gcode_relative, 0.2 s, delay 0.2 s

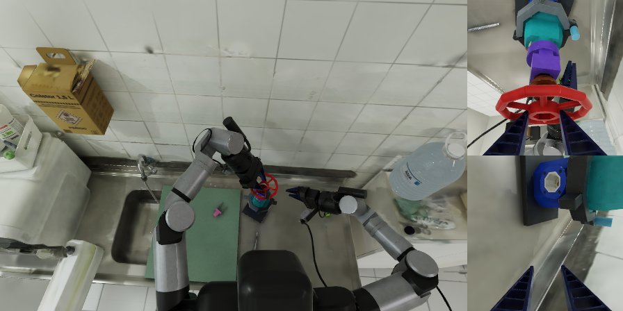R 454 -195 86, 36 72 -59, 30 51 81, 35. L 426 -57 267, -18 -46 -87, 93 -37 0, 38. Camera 58 50 1170, 48 0 -88, -2 -100 -1

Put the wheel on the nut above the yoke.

T1 G91 G1 X0.0 Y0.0 Z0.0 A0.0 B0.0 C0.0 S34.9
T2 G91 G1 X-0.5 Y0.2 Z-2.4 A0.0 B0.0 C0.0 S0.0
